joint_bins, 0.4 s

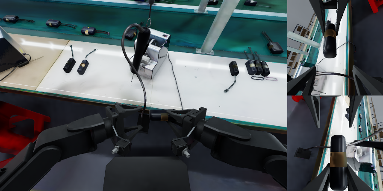R joints 1 39 37 -137 21 35 29, 359 -57 162, 57 68 -46, 63 1 78, 27. L joints -5 -36 -30 129 -27 -37 -1, 357 40 151, 40 -86 -32, -63 -1 -77, 67. Torso joints 40. Base. Camera 221 25 533, 50 0 -87, 0 -100 0

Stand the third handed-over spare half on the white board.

128 128 128 128 128 128 128 37 130 130 128 128 128 125 124 138 128 128 128 128
